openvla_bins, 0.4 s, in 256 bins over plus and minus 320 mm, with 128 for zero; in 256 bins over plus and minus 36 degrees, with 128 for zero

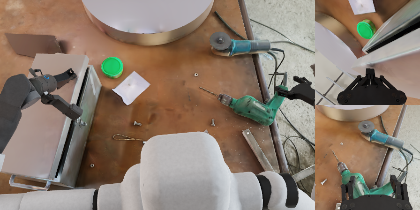R 454 -74 991, -37 -44 82, 88 -45 15, 72. L -297 -102 1001, 25 -26 93, -77 53 35, 0. Camera 1151, -1 -37 -93

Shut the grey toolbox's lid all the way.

128 128 128 128 128 128 255 131 132 136 130 133 131 0
